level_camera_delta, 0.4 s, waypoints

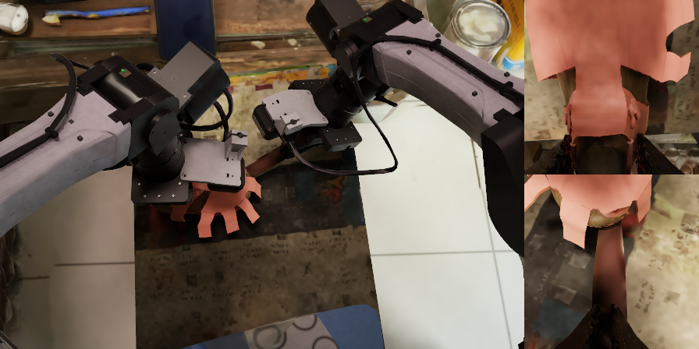R 19 808 301, -54 78 -30, -45 3 89, 9. L -134 771 243, -1 100 0, 1 0 -100, 39. Camera 860, -2 95 31, 100 2 0

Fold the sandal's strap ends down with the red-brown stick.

R510499519503506502491 L490502506499511501461
